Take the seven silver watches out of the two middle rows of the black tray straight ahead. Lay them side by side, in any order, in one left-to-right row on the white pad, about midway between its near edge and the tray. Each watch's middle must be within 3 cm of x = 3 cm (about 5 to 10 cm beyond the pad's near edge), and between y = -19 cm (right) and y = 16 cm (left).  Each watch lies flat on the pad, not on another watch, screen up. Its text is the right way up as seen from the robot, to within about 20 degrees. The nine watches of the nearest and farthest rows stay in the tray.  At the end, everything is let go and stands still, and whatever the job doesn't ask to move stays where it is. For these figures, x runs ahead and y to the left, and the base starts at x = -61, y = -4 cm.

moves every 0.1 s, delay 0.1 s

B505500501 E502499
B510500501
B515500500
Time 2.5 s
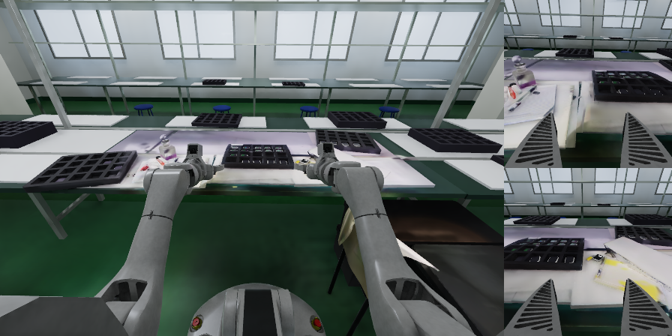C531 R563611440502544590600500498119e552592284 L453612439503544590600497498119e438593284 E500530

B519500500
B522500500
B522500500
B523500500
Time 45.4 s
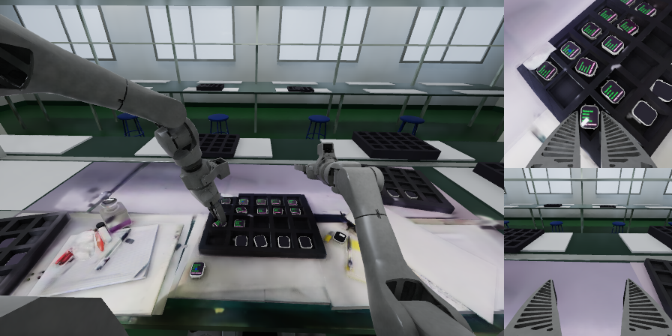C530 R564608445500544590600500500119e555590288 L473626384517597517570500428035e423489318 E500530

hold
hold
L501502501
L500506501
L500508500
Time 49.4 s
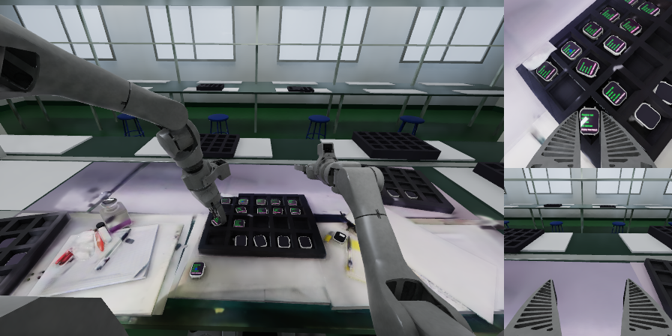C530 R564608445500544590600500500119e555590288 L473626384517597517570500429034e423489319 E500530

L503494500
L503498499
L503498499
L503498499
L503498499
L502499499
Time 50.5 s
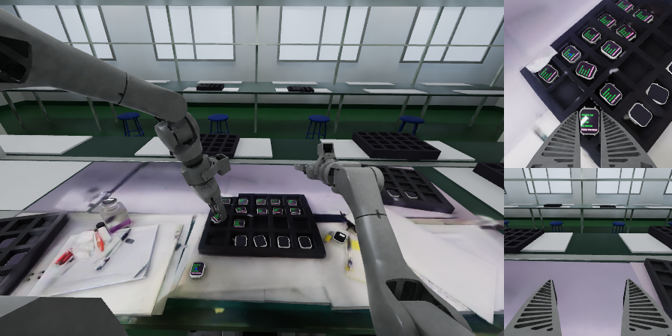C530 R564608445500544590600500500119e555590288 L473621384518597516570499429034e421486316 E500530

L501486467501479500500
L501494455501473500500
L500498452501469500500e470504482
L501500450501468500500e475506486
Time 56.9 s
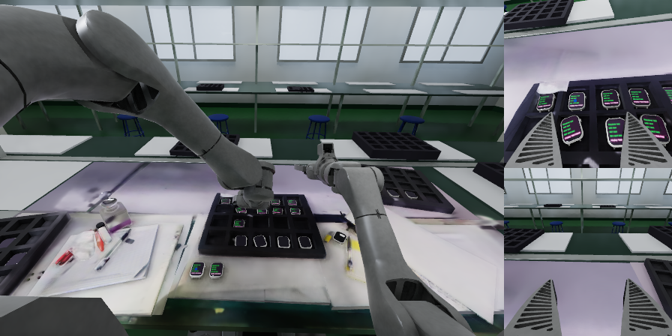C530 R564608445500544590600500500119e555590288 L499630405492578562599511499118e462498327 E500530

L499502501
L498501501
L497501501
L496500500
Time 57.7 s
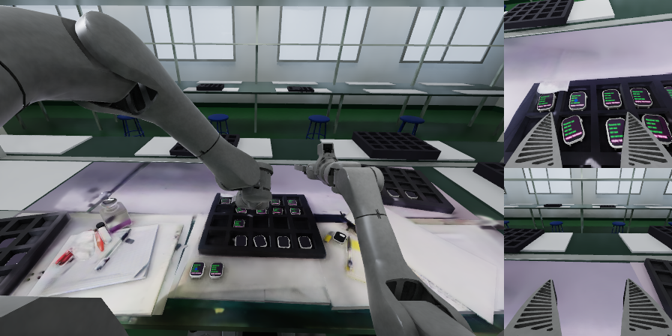C530 R564608445500544590600500500119e555590288 L498631405492578562599510499119e461498327 E500530

L497501500
L497501500
L497501500
L497500500
L498500500
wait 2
L498501500
L499500500
L501498500
L501493500
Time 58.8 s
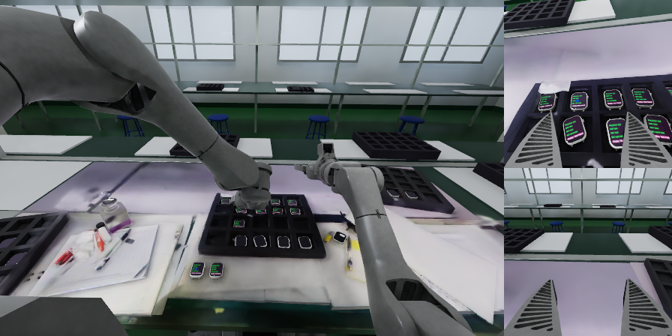C530 R564608445500544590600500500119e555590288 L497631406492578562599511499119e460497327 E500530

L502487500
L507488499496498498460
L511493499492497497460
L516497500486495496460
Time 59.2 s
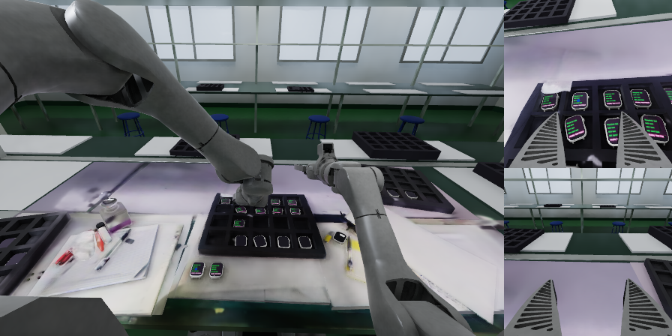C530 R564608445500544590600500500119e555590288 L499628405491581557599510501076e460495326 E500530

L520500499482495494460
L523501498481495494468e497519506
L522503497481495494491e503530508
L511508496484495496500
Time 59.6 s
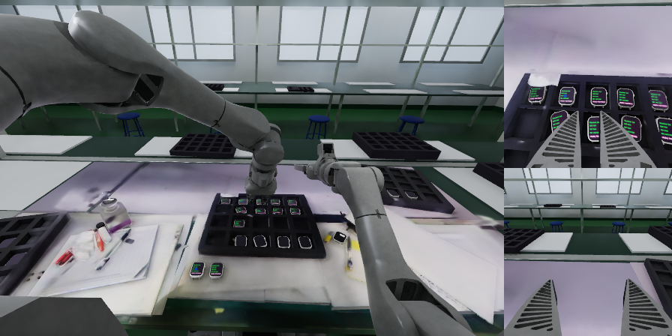C530 R564608445500544590600500500119e555590288 L507626405494594534600503508034e461498327 E500530

L510507496488496497500
L510503497494498498500
L507502498e499509502
L505501498e495505502
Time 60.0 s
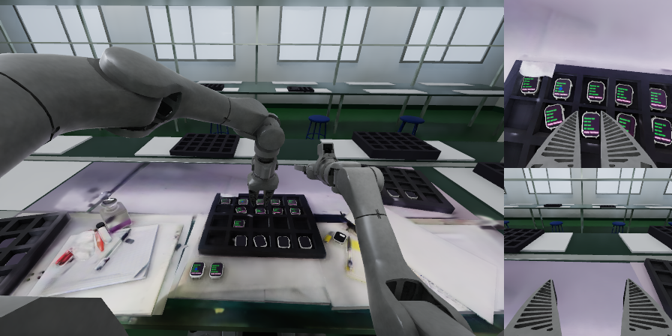C530 R564608445500544590600500500119e555590288 L509627404496597524599502511034e464505328 E500530

L501503499
hold
hold
L503499501
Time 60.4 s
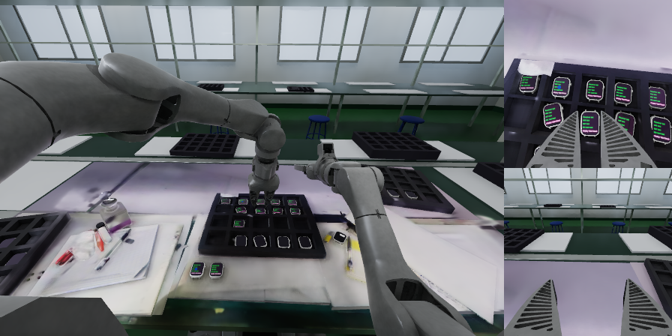C530 R564608445500544590600500500119e555590288 L509628403495597524599502511034e463506328 E500530

L502499500
L502499500
hold
hold
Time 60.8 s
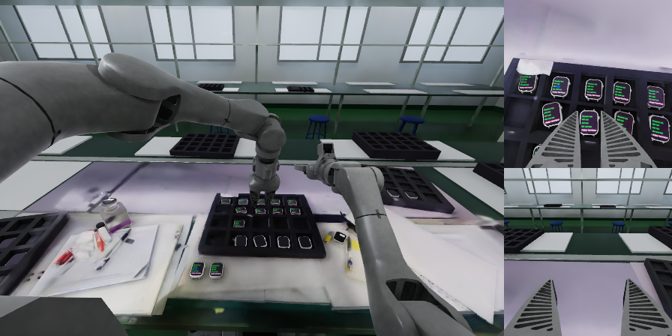C530 R564608445500544590600500500119e555590288 L509628403496597524599502511034e463506328 E500530

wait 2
L500501500500502499500
L500502499500504499500
L499505497
L498507498
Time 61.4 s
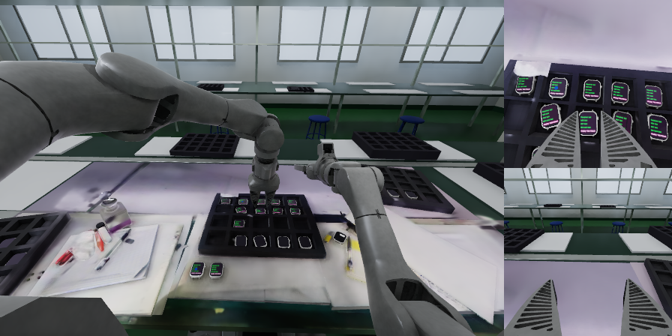C530 R564608445500544590600500500119e555590288 L510628403498597524600501508034e462506328 E500530

L499507499e494511503
L499508499e494512503
L496511497
L496509498
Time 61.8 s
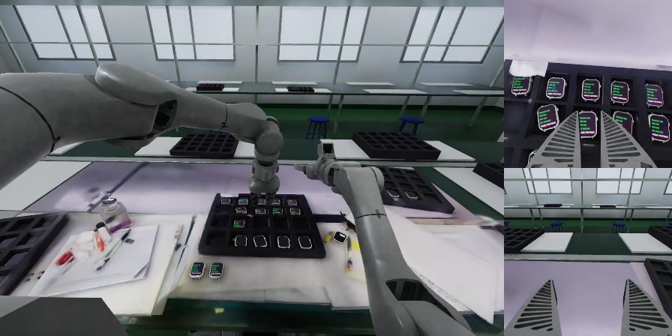C530 R564608445500544590600500500119e555590288 L510631403498597524600500508034e461509329 E500530

L498506499
L499505499
L500503499
L500502499
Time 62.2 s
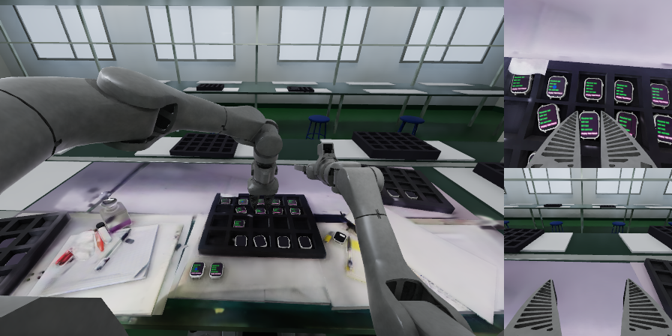C530 R564608445500544590600500500119e555590288 L509632403498597524600501508035e461510329 E500530

L500502499
L500502499
L500502499
L501502499
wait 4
L500502499
L500502499500500500493
L500502499500500500493
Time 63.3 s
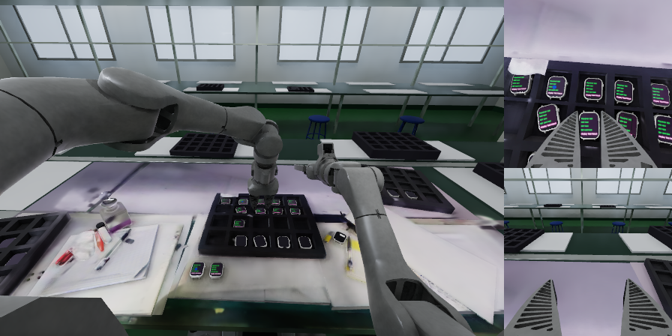C530 R564608445500544590600500500119e555590288 L509632403497597524600501507035e461510329 E500530

L500501499500500500495
L500501499500500500495
L500501499500500500495
L500501499499500500505
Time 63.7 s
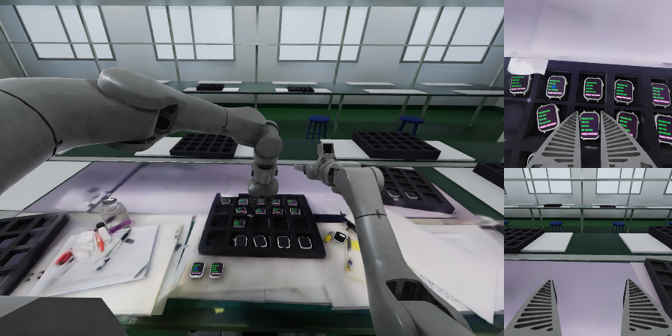C530 R564608445500544590600500500119e555590288 L509633403497597525600501507034e461510329 E500530

hold
hold
hold
L500499500
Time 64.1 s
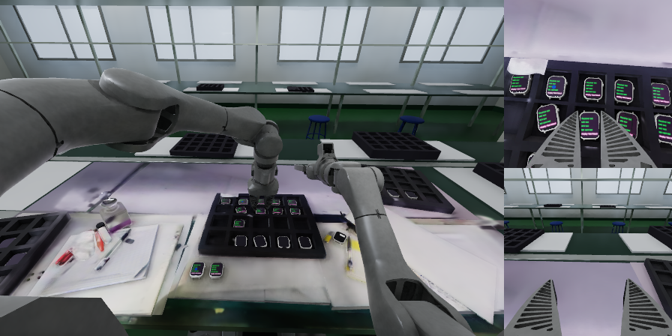C530 R564608445500544590600500500119e555590288 L509633403497597524600501507034e461510329 E500530

L500497501
L500493502
L501489503
L500483503
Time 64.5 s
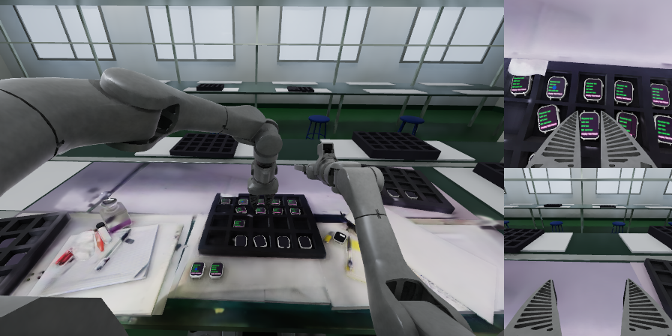C530 R564608445500544590600500500119e555590288 L509631404497597524600501507034e461509329 E500530

L500480502
L500486501e493496501
L499494501e494501501
L497502499
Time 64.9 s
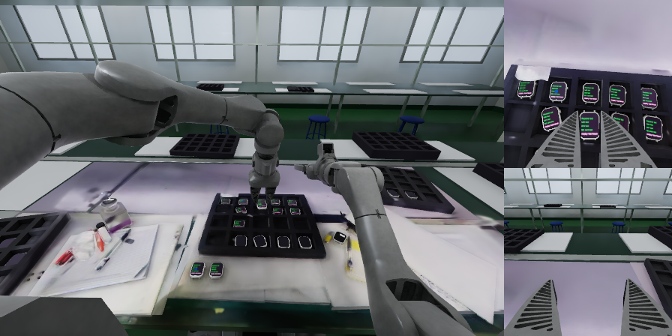C530 R564608445500544590600500500119e555590288 L510625405498597524600500507034e461507329 E500530

L497501499
L498499501
L498499501
hold
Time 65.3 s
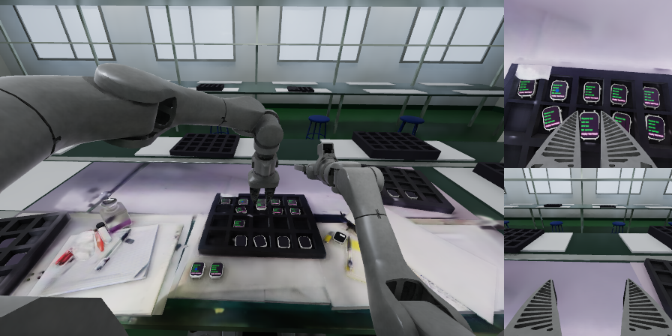C530 R564608445500544590600500500119e555590288 L509626405498597524600501507034e460508329 E500530

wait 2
L500487500
L500475500
L494475480502500500500
L486482461503501500500
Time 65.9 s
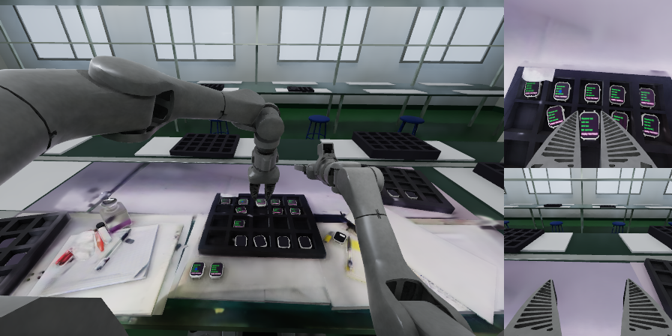C530 R564608445500544590600500500119e555590288 L509620402497597524600501506034e455503328 E500530

L478490446504501499500e442467491
L475493443504501499500
L478495443504501499500
L478496443504501499500
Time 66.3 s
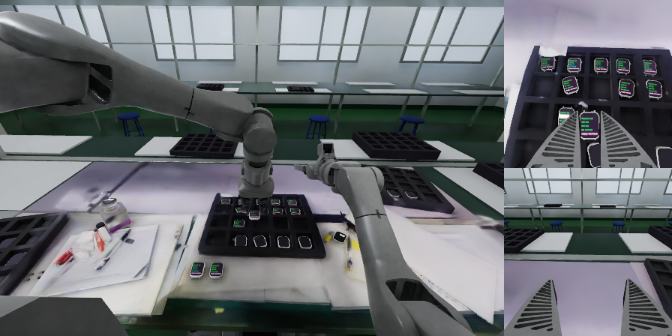C530 R564608445500544590600500500119e555590288 L501618379498596529600501503034e437493324 E500530

L477497442504501499500
L478497442504501499500
L480501442504501499500e486484488
L481504443505502499500e495488493
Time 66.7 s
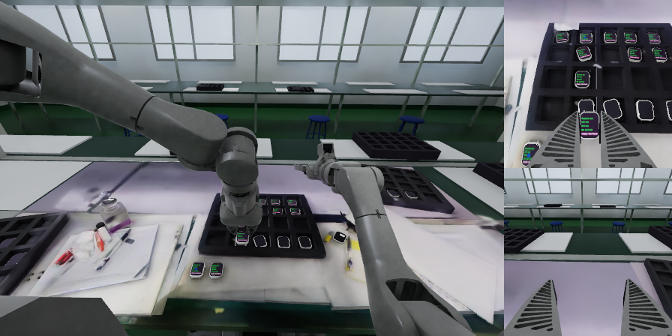C530 R564608445500544590600500500119e555590288 L492619354498594533600501501034e428489321 E500530

L490519463504501498500
L497533480
L500533490e524513513
L501525493e525504509
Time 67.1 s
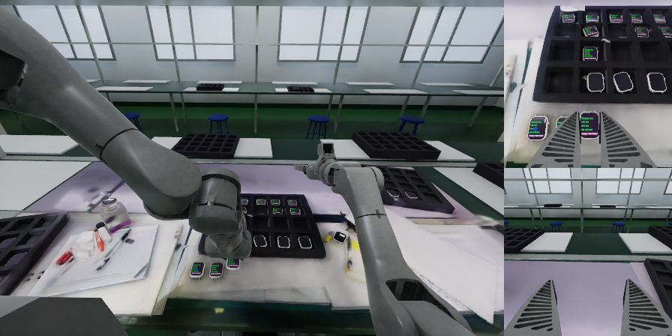C530 R564608445500544590600500500119e555590288 L489629343500593536600500500034e430491322 E500530

L502510501
L501503502
L500501501499500500514
L500501500499500500505
